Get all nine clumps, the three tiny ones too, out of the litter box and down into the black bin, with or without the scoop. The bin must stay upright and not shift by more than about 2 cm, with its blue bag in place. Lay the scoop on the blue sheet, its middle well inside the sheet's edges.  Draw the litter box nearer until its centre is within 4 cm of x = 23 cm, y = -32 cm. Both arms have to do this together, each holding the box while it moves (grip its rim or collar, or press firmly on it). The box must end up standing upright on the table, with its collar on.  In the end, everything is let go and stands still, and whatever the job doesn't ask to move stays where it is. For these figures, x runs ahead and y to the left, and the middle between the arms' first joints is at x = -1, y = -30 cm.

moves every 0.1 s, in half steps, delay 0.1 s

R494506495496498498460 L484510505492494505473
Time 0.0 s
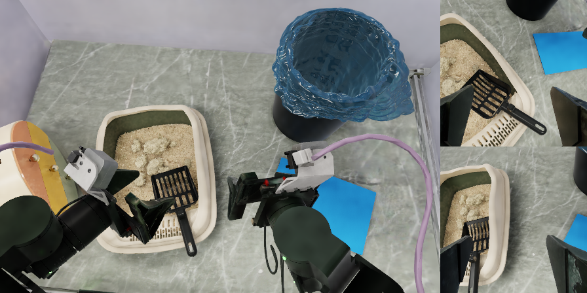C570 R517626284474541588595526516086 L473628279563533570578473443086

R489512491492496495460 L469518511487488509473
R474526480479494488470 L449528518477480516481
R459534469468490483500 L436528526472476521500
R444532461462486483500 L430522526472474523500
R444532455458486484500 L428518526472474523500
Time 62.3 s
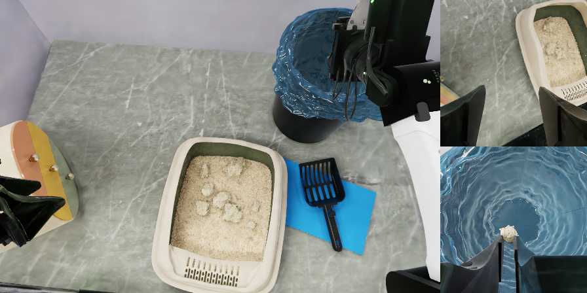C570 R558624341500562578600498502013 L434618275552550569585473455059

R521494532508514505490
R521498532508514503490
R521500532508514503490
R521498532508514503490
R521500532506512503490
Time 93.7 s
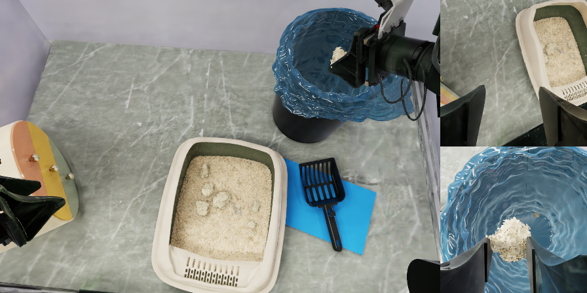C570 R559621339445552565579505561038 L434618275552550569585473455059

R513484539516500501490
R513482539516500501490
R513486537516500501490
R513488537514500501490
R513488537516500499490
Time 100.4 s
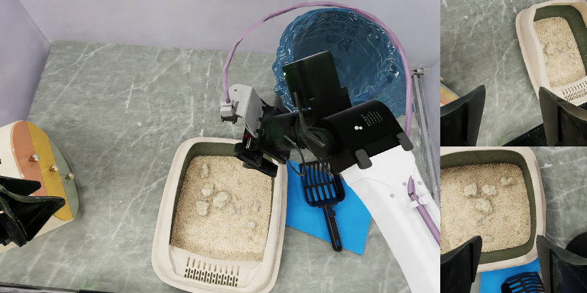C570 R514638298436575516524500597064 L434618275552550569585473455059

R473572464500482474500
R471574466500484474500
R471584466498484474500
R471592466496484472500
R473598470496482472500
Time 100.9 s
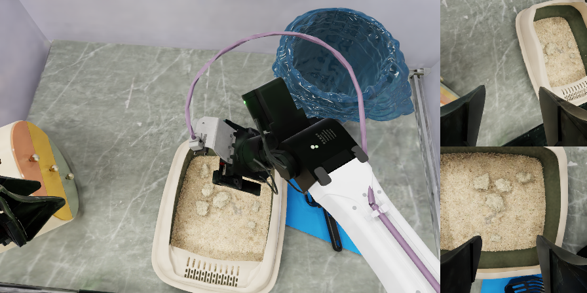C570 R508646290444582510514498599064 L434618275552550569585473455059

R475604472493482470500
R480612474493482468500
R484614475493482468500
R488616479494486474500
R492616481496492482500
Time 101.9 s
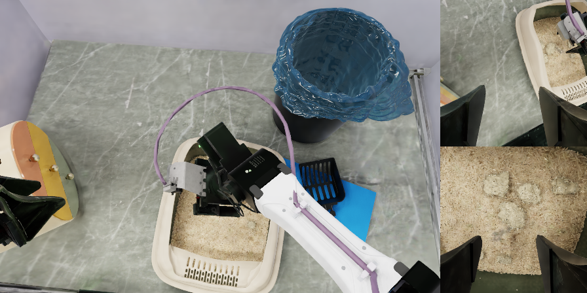C570 R501673283458591500500500600064 L434618275552550569585473455059

R500582496497500494500
R503574492495500492500
R503568492495500492500
R505562490497500492500
R507562489495500492500
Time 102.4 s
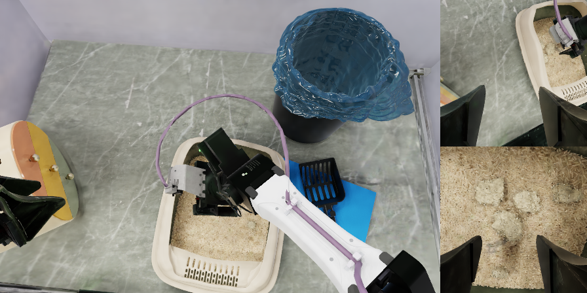C570 R500679284457590501500498600064 L434618275552550569585473455059

R509564485495500490500
R509564485495500490500
R509564485495500490500
R509562485493500491500
R509558485493500491500
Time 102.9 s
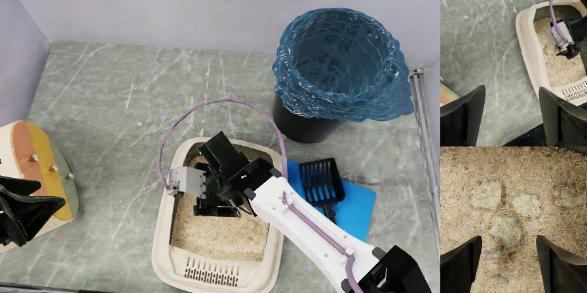C570 R500683284456590502500498600064 L434618275552550569585473455059

R509552483493500491500
R511546483493500491500
R510542481493500491500
R512542481493500491500
R512542481493500491500
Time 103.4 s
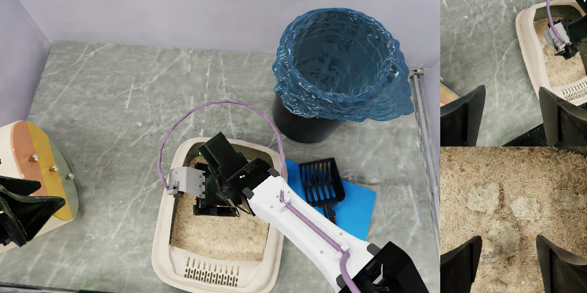C570 R499685285456590502500498600064 L434618275552550569585473455059

R511538483493500491500
R507526489495500492500
R502508496
hold
hold
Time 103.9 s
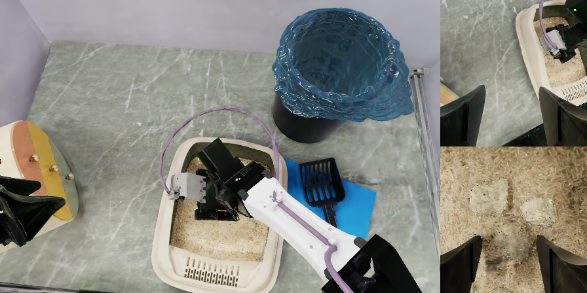C570 R501691282460592499499501600064 L434618275552550569585473455059

hold
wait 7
R500496504500500502460
R501496506500500502460
R499496506500500502460
R498496504500500502462
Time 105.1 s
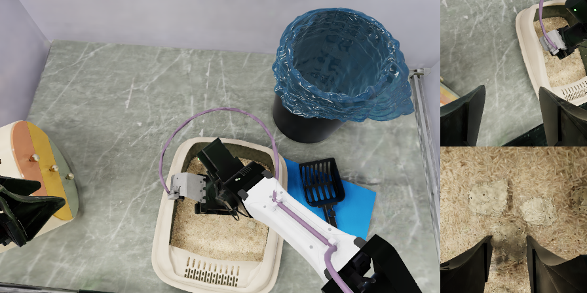C570 R501691282460592499500501600039 L434618275552550569585473455059

R499496506500500502462
R499496506500500502462
R499496506
R498496504
R498484504
R498470504
R499424506
R499378508
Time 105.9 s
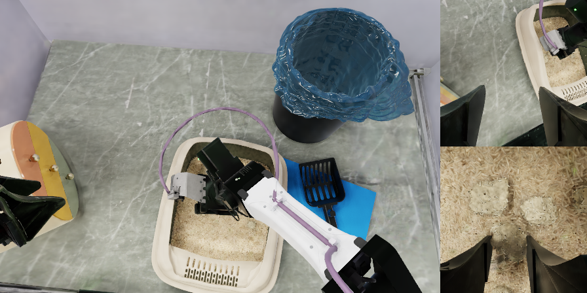C570 R501690282461592498500502600039 L434618275552550569585473455059

R508342517505508512490
R522322520508518519490
R540320523508530527490
R549324530507536532490
R545330534507538536490
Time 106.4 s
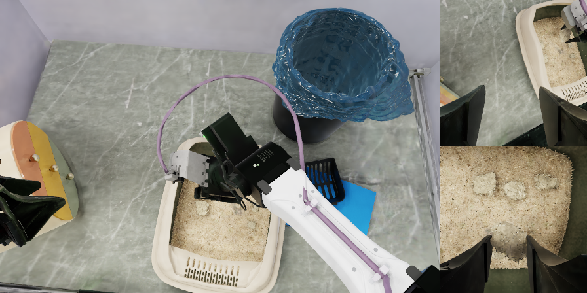C570 R503664287454589507508496600039 L434618275552550569585473455059

R539334533505538536490
R537336531505536538490
R537332529507536538490
R541332531507538540490
R543332532507538540490
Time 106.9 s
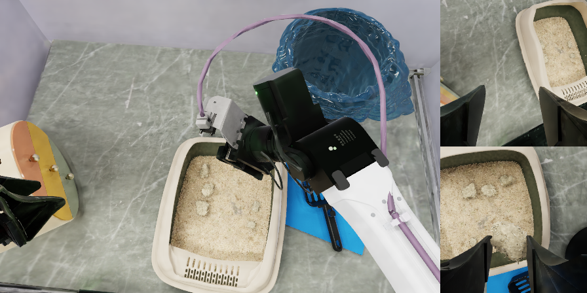C570 R511636297442577525534495594039 L434618275552550569585473455059

R556344539510538541490
R566356544510538541490
R568392542509534533490
R564412539508528525490
R553432535510520519490
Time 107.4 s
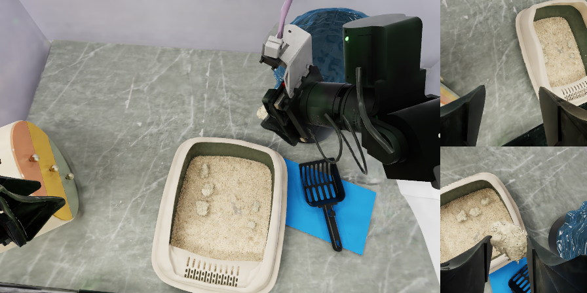C570 R524612308437562546558498582039 L434618275552550569585473455059

R549444538512516517490
R554460543509516515490
R556474549509516513490
R557474555513516513490
R556474561515514513490
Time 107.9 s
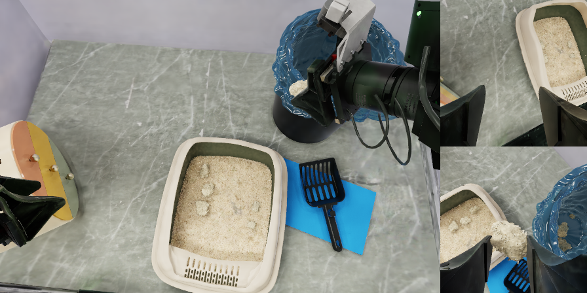C570 R536605313440556556568500573039 L434618275552550569585473455059

R556474565517514513490
R558478569517514513490
R556482571519514512490
R554484572521514512490
R551494574519514510490
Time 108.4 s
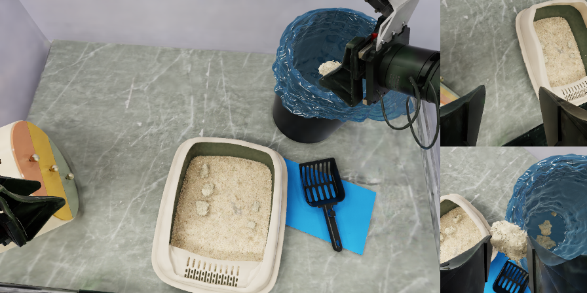C570 R548604322444551566577501564039 L434618275552550569585473455059

R547514576513516509490
R541534577506516503490
R537548577500514500490
R533558573498516496490
R532560571497518494490
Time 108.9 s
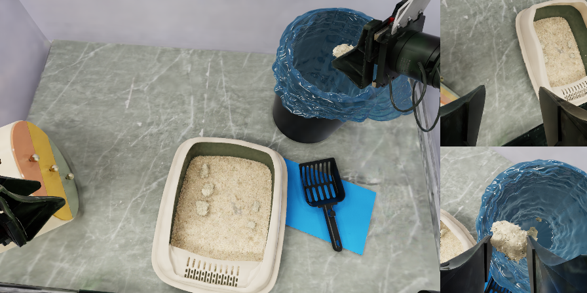C570 R555608332448548571582503558039 L434618275552550569585473455059

R532546565501518492490
R527532560505516494490
R525528554505514494490
R520512544508510495490
R518506541510510495490
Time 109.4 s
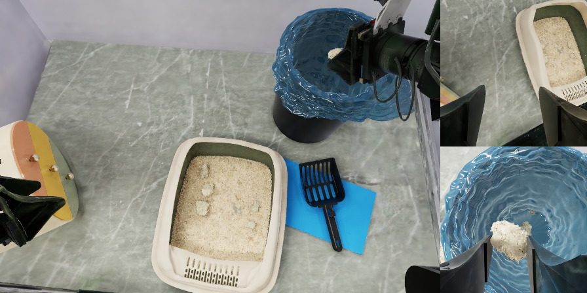C570 R558620339455555571586504551039 L434618275552550569585473455059

R515500539510508495490
R513498539512508497490
R513500539510508497490
R511504537510508497490
R511504535508508497490
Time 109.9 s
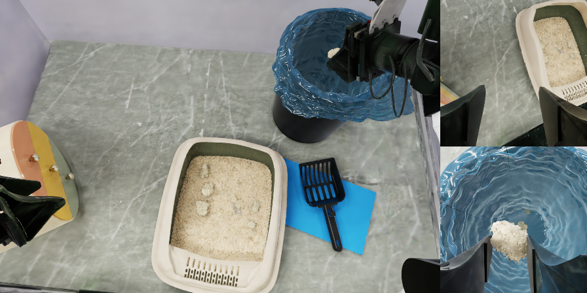C570 R560623342458556571587503549039 L434618275552550569585473455059

R511504537510506497490
R511500533510506497490
R511494531510504497490
R508488527512504497490
R508484525512504497490
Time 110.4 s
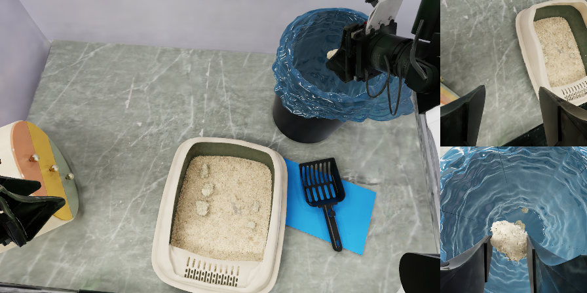C570 R561626344460558571588503547039 L434618275552550569585473455059

R508484521512504497490
R508484521512504499490
R508486521510502499490
R503490516508502499490
R501496510
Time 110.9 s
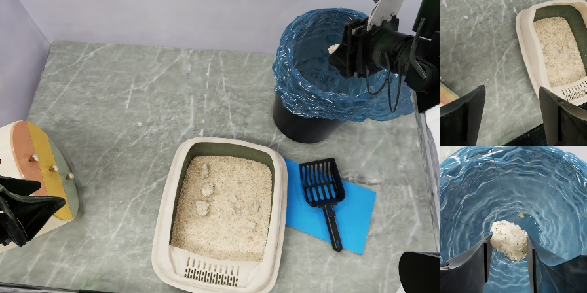C570 R561625346461555574589501546039 L434618275552550569585473455059

hold
hold
R500504498
R500506496
R500506496
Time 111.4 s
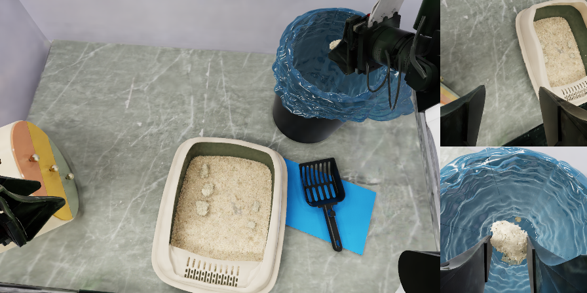C570 R562624347462554575589499545039 L434618275552550569585473455059

R500506496
R500506496
R500506496
R500506496
R500506496
R500506496496498500517
R500506496496500500517
R498504496498498500516
R498504496
R500504496
R500504496
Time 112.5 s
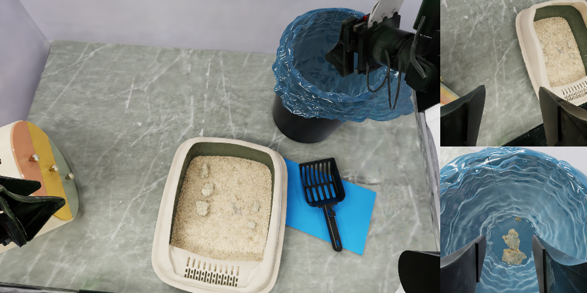C570 R562624347462554575589499545054 L434618275552550569585473455059

R498504496
R493490485498502500500
R487476471496504500500
R475448442496510498500
R467414417496516498500
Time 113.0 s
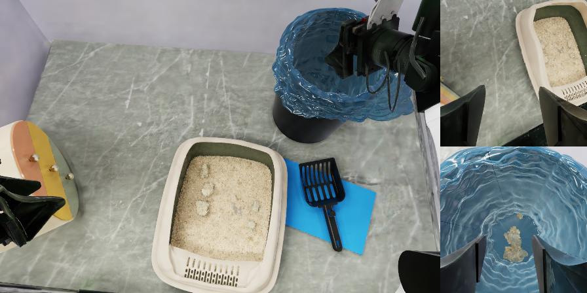C570 R562625346462556574589501545054 L434618275552550569585473455059

R452398408500518496500
R446390410504516498500
R447408424506520497500
R452430438504526498500
R449450448504528498500
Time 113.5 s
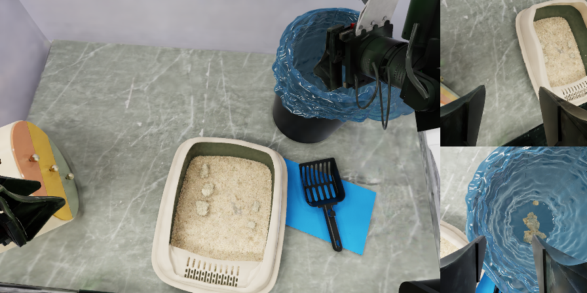C570 R551615333468560573592501539054 L434618275552550569585473455059

R446460453504528498500
R444468455504530500500
R446474459504530500500
R450484460504532500500
R453490462506532499500
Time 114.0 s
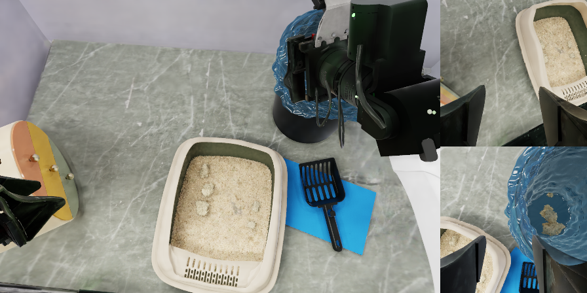C570 R537614326476562574595501530054 L434618275552550569585473455059

R458498461504530500500
R461498463502528502500
R465500467502526504500
R469508469499526506500
R473526466494524505500
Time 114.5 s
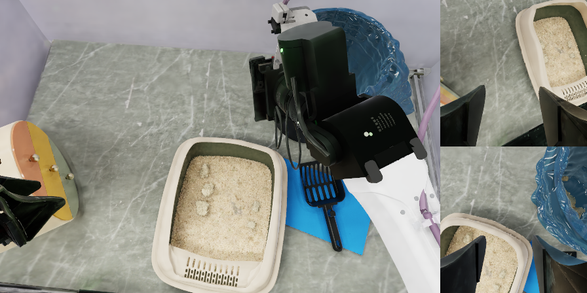C570 R525621319485567573598501520054 L434618275552550569585473455059

R475532466494522505500
R477538466492520505500
R475540468494520505500
R473532470497520506500
R472532474497520506500
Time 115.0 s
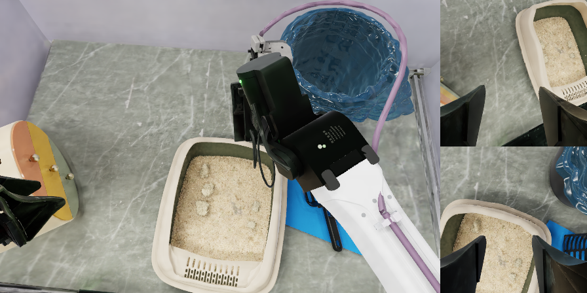C570 R519633312490575566599503512054 L434618275552550569585473455059

R468530477499518506500
R468534479499518506500
R466544479497518506500
R464550481494518505500
R462552483494518505500
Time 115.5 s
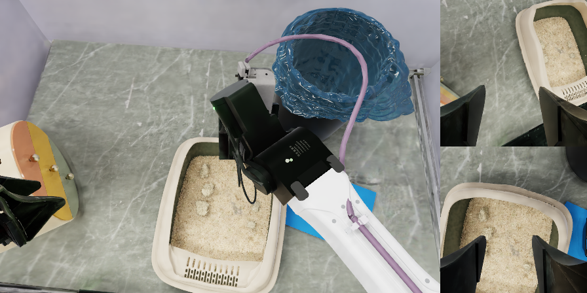C570 R513643304492580560600506505054 L434618275552550569585473455059

R463558485494518505500
R462564481492518503500
R464566481492518503500
R460562483492518503500
R462564481492516503500
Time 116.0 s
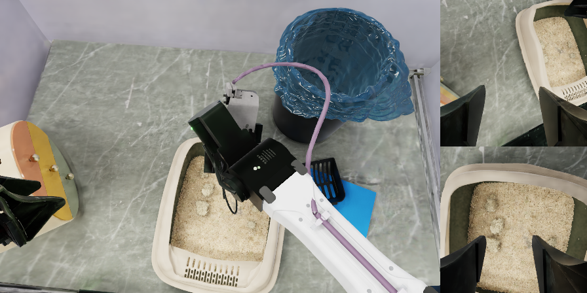C570 R506654299494585553600509497054 L434618275552550569585473455059

R460564481492516503500
R462566477492516503500
R460566477490516503500
R460568477490516503500
R466572483492512505500
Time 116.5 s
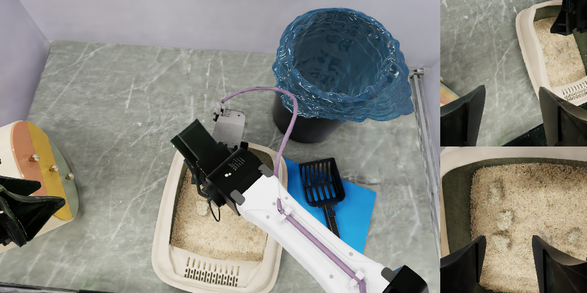C570 R500667294497589545599509489054 L434618275552550569585473455059

R471576485494510505500
R479572490498508502500
R482564498502506502500
R484552503504504504500
R486534505506502503500
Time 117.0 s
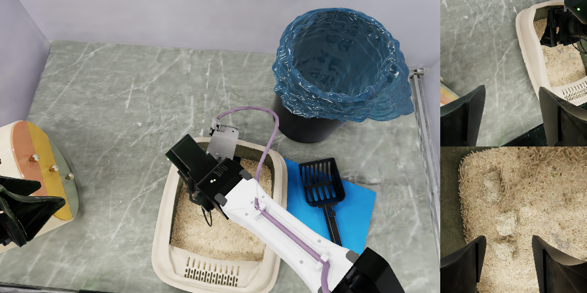C570 R497680291499592540598509484054 L434618275552550569585473455059

R489528507506502503500
R489524507506502501500
R490528505
R494528503
R496528500
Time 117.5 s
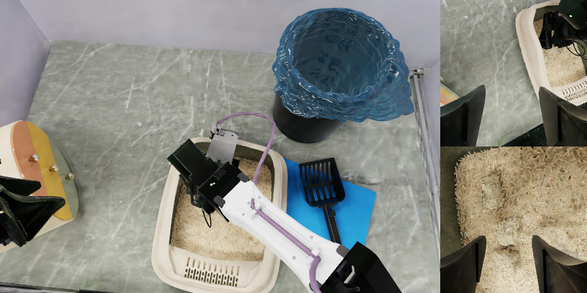C570 R496685291497591541598510483054 L434618275552550569585473455059

R496526500
R494524501
R494522503
R496516500
R496510500
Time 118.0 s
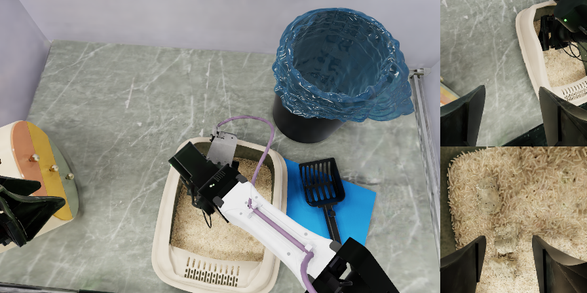C570 R496689291497591541598510483054 L434618275552550569585473455059

R496508500
R496506500
R498506500
R498506498
R500506500
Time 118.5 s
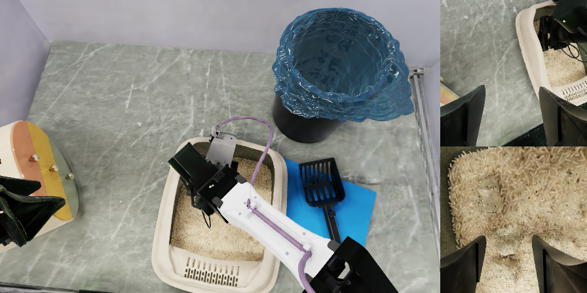C570 R495689291497591542598511483054 L434618275552550569585473455059

R502504502
R504500504
R506498503
R504498504
hold
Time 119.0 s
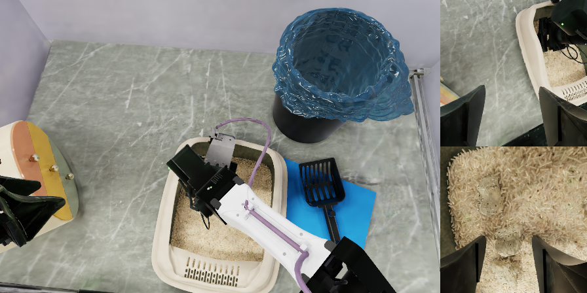C570 R495690291498591542598510483054 L434618275552550569585473455059

hold
hold
hold
R500500500500500500460
R500502500500500500460
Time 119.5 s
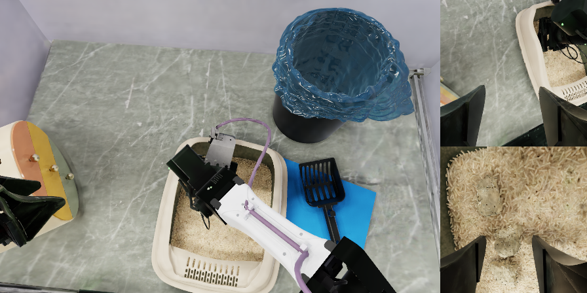C570 R495690291498590543598510483049 L434618275552550569585473455059

R500502500500500500460
R500502500500500500473
R500502500500500500473
R500500500500498500473
R500490500
R500478500
R502432502
R502386502
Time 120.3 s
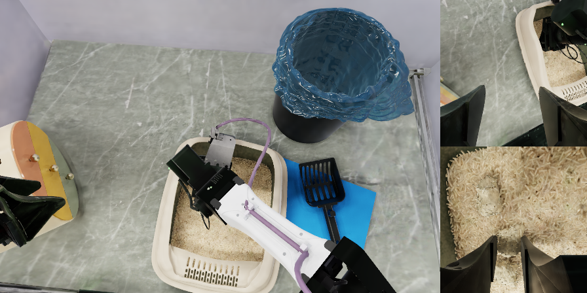C570 R495690291498591542598510483028 L434618275552550569585473455059

R513344515508494499490
R512358517510494501490
R532348519518490498490
R548342526522484494490
R562326539529480491490
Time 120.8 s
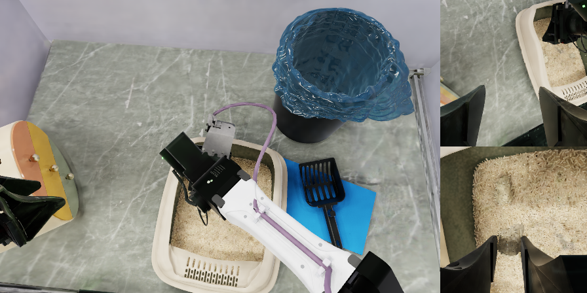C570 R495674293498589545599509486028 L434618275552550569585473455059

R553352537526484494490
R558344541530484493490
R560342539529482491490
R566330542533478489490
R557356533528482494490
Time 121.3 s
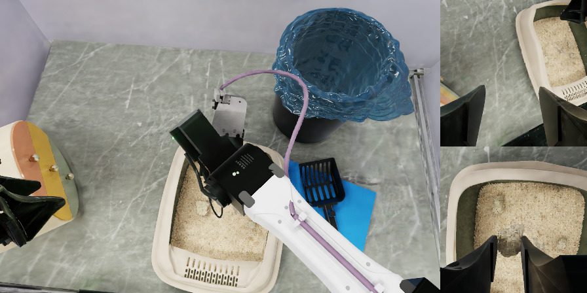C570 R502653300497583556600507495028 L434618275552550569585473455059

R563344533530482493490
R571344536531480491490
R557374529526482494490
R571364534530482493490
R583364535530480495490
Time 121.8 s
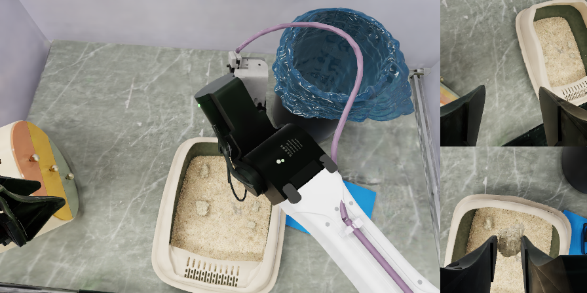C570 R511634308495574567600502504028 L434618275552550569585473455059

R594350546534476497490
R575372532528478502490
R560384525526478504490
R544398520525476506490
R542404524525474508490
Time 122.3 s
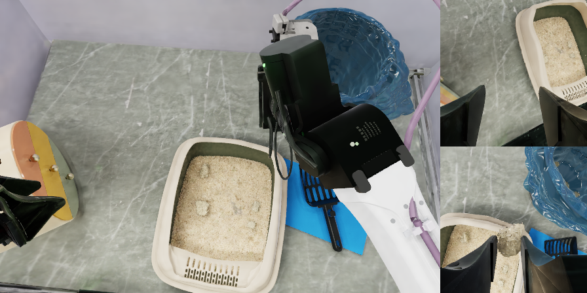C570 R527622316495568573600497509028 L434618275552550569585473455059

R553402530527476510490
R563396535529478512490
R559392533531478513490
R553390532533476513490
R551392530535476511490
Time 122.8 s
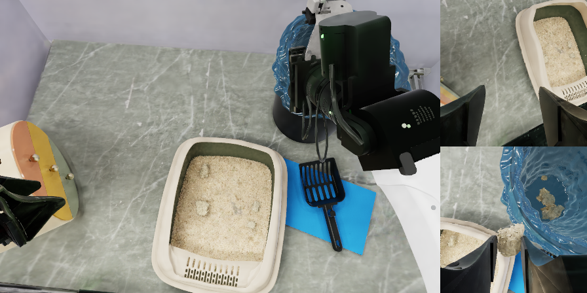C570 R539618322489566575599499516028 L434618275552550569585473455059

R553398532535474509490
R553402534537474509490
R550414540535474509490
R544428544533472507490
R534450547526472504490
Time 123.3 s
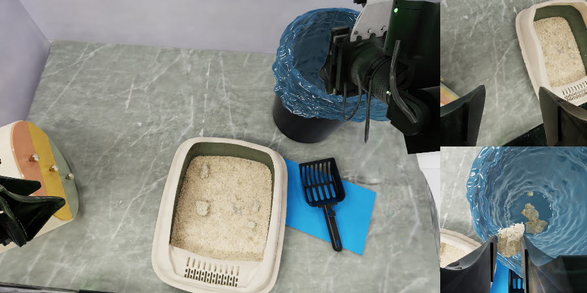C570 R553613329483560578598501521028 L434618275552550569585473455059

R525472554518472502490
R515496559512474501490
R511516557508476499490
R508522545506478499490
R507508540510480499490
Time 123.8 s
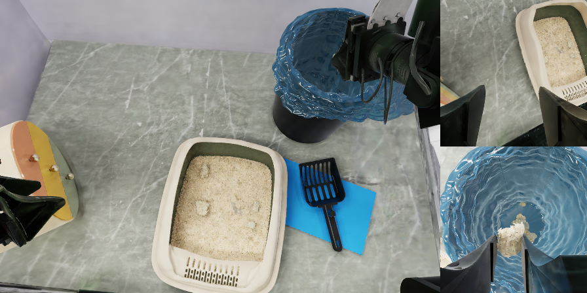C570 R559618338476560577596502529028 L434618275552550569585473455059

R505492538514482501490
R503474530516484501490
R502470528518486500490
R502468526518486502490
R502470526516488503490
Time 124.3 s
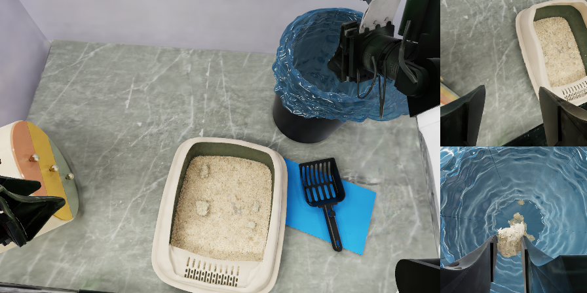C570 R560626342473562574594502533028 L434618275552550569585473455059

R504476526514488503490
R504480526512488501490
R502478524514488501490
R502472524514488501490
R502466520514488503490
